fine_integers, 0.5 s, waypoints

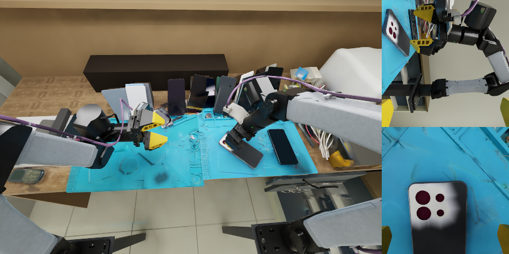R 328 -207 68, 20 19 -96, 71 -70 1, 92. L 299 57 155, -1 -100 0, 2 0 100, 92. Camera 55 2 565, 53 -7 -85, -7 -100 4
32840,-20739,6781,-27846,-11646,-3971,9229,29940,5653,15517,15739,109,-192,9239

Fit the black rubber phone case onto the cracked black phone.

33216,-19562,4030,-27931,-11521,-3468,9300,29937,5651,15530,15745,112,-180,9300
